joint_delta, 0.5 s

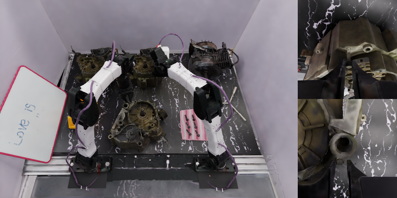R joints 33 126 111 -39 20 26, 486 -46 116, 66 1 -75, 1 -100 0, 20. L joints -26 113 104 -83 1 -44, 297 127 137, -3 -1 -100, 33 -94 0, 9. Camera -183 18 949, 51 0 -86, 0 -100 0

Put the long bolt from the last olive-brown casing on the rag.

R500506521495503503501 L500500500500500500491
